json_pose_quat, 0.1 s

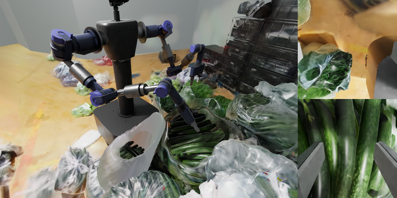R 756 -51 818, 55 28 -79, 68 -70 22, 49. L 417 463 788, 0 -1 -100, -4 -100 1, 90. Camera 1011 -644 1411, -61 55 -56, 67 74 0
{"right": {"position": [0.756, -0.051, 0.818], "rotation": [0.019, -0.862, -0.387, -0.326], "gripper": 0.049}, "left": {"position": [0.417, 0.463, 0.788], "rotation": [0.007, 1.000, -0.019, 0.001], "gripper": 0.090}}

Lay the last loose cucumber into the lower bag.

{"right": {"position": [0.778, -0.029, 0.793], "rotation": [0.010, -0.847, -0.409, -0.340], "gripper": 0.048}, "left": {"rotation": [0.007, 1.000, -0.020, 0.001]}}
